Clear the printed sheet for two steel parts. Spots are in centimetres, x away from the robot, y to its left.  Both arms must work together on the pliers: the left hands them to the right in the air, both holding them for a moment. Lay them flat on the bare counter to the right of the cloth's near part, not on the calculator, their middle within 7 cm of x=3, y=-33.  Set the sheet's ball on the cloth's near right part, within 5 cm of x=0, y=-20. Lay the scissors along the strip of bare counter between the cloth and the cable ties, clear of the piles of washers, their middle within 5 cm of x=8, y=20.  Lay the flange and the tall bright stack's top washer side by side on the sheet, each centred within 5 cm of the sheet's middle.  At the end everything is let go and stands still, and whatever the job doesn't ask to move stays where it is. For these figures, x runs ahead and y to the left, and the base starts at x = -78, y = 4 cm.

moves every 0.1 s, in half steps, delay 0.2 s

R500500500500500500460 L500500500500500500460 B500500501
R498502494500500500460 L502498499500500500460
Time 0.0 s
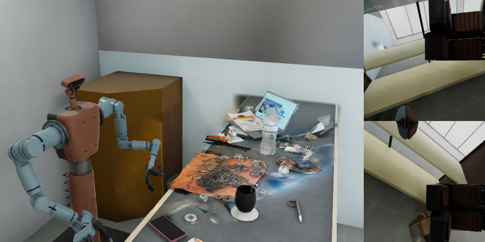C520 R408789594569572495516491598145e322755639 L463806793589546500496508400147e393760840 E500521

R496502495501500502465 L502498499500500500461
R496502495499502503471 L503498501502500499468
R498500494
R496502495
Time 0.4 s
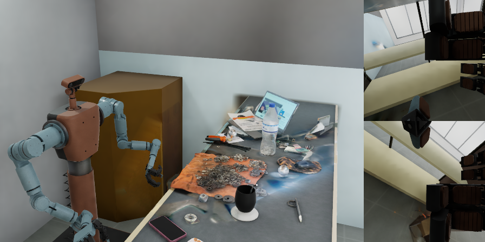C520 R408789594569572495516491598067e322755639 L463806793589546500496508400066e393760840 E500521

R499500496
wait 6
R500500494502500499500e498500494
R499500477508502499500e494498485
R496500452514506497500e493496471
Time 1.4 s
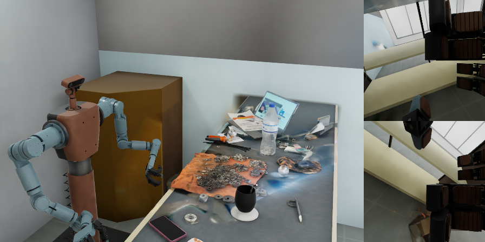C520 R408789593569573495516491598069e322755639 L463806793589546500496508400068e393760840 E500521

R496494431520508492500e489492457
R499484416526506490500e484486444
R502470409528504484500e478482435
R509448404530502477500e476476430
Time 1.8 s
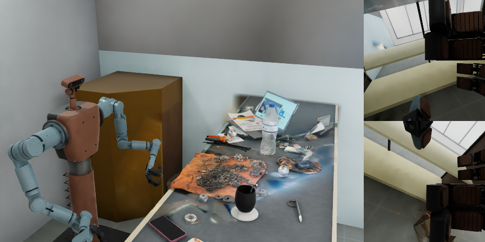C520 R407789582571570502519478596069e320754632 L463806793589546500496508400068e393760840 E500521

R513422404530498473500e472468425
R519392413530492467500e467462423
R523356424525486460500e462454422
R525324443520480458500e458450428
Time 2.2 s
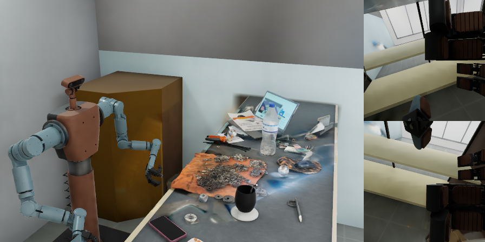C520 R410776562582554518512452587069e314748616 L463806793589546500496508400068e393760840 E500521

R518292465512472454500e454444432
R509266494505466453500e450440440
R494256524497462456500e451438446
R478250554490460454500e450438455
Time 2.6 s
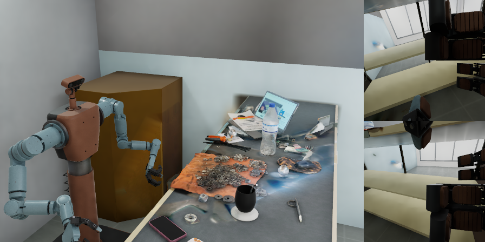C520 R415737553589522540479442578070e305737601 L463805793589546500496508400068e393760840 E500521

R463266579486460460500e451440464
R451284599481460464500e454442471
R442314609479462470500e458450480
R442354607478468478500e464458486
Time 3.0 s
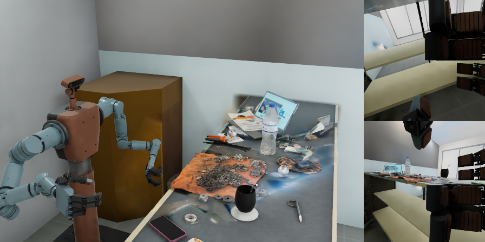C520 R410685567575499566439460568070e295725592 L463806793589546500496508400068e393760840 E500521

R448390596482474481500e470464490
R461424574486480486500e476474494
R477460544491490493500e488486496
R491486514e496494500
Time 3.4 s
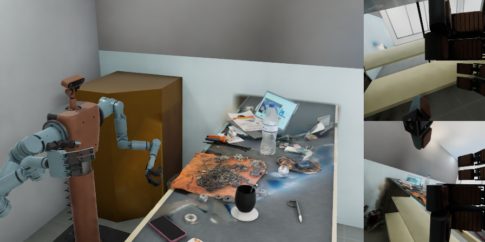C520 R399655589557498582419481556070e288716589 L463806793589546500496508400068e393760840 E500521

hold
hold
hold
hold
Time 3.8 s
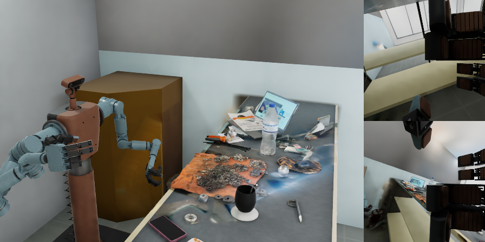C520 R397652593555499584417484554070e287715589 L463806793589546500496508400068e393760840 E500521

L505496496499502498500e504500499
L519482488500506489500e510498498
L537462479499510477500e518496497
L555442470501514465500e526494494
L566422461501518454500e536490492
L573400451500522446500e544486491
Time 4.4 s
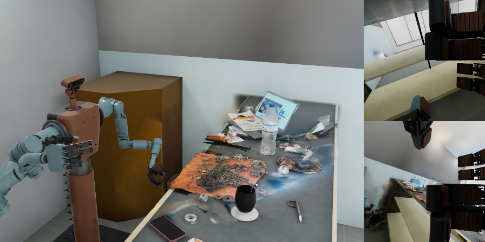C520 R397652593555499584417484554070e287715589 L469800790594534495491509401068e397759839 E500521

L575380444502524439500e549482489
L573360439504526429500e554478489
L564344434504530423500e558474490
L550330431504530419500e562468488
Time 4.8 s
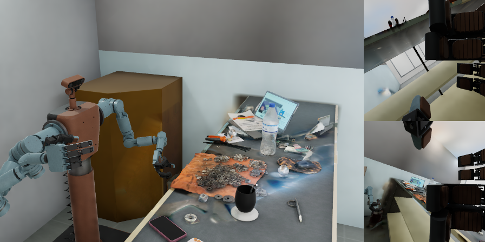C520 R397652593555499584417484554070e287715589 L485776778597491478479517404068e406756837 E500521

L533318431506532413500e562464488
L512312433509534408500e565456489
L491316435509532408500e561454491
L471320438512530405500e559448492
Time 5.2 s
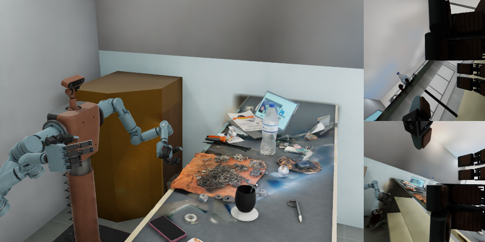C520 R397652593555499584417484554070e287715589 L494739763563437455474538411068e419749835 E500521

L455332447512530407500e557444492
L440346453515528408500e555442493
L430366459516524410500e548440496
L424384466516524412500e543440500
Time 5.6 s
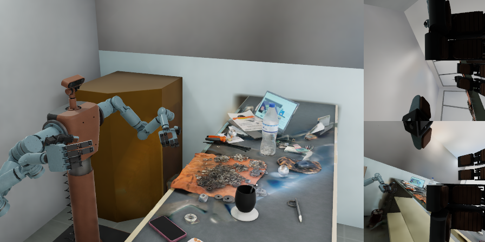C520 R397652593555499584417484554070e287715589 L486701750495420440490560421068e432738833 E500521

L424404472516522416500e539440500
L425420478517518418500e535442501
L431438484516514427500e529446502
L440450490515512434500e524450501
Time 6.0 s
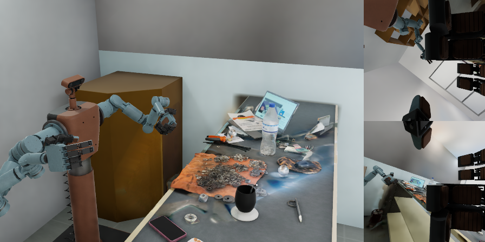C520 R397652593555499584417484554070e287715589 L469677743438452438520567429069e441725833 E500521

L448462493514510443500e520456503
L457472495513508452500e516460502
L469480497510504461500e512470502
L478486498506502472500e507478501
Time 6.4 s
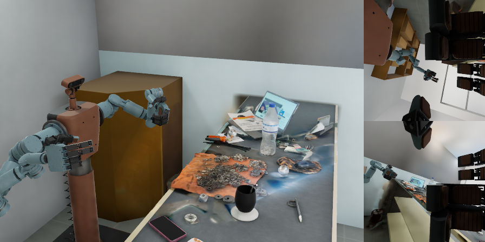C520 R397652593555499584417484554070e287715589 L457668741419495441545559433069e446715833 E500521

L487492499502502484500e503490503
L496496500e501496502
hold
hold
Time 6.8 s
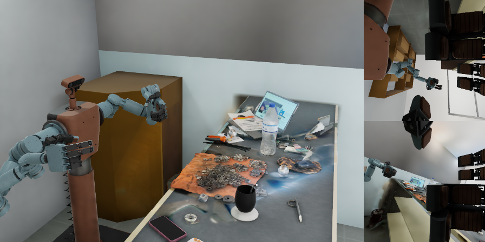C520 R397652593555499584417484554070e287715589 L452665740419512443554553434069e447711834 E500521

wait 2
Le502486527
Le504470552
Le504462559
Le500458560
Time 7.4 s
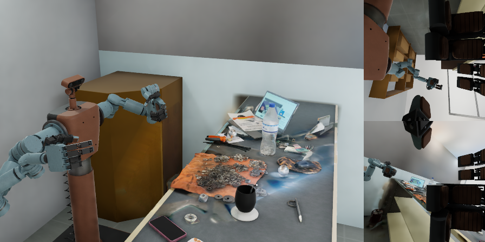C520 R397652592555499584417484554070e287715589 L452665740419513443554552434069e448709837 E500521

Le498450565
L503502503e493442569
L504502505e488436574
L505502507e485432571
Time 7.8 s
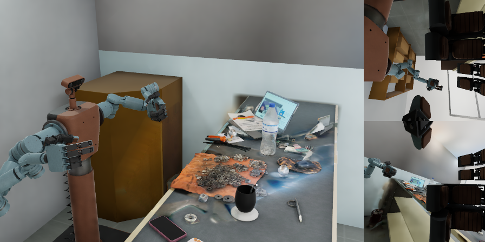C520 R397652592555499584417484554070e287715589 L452665739419514443555552434069e448702846 E500521

L507502506e482434563
L507502506e480434558
L505500507e478428554
L504502505e479430549
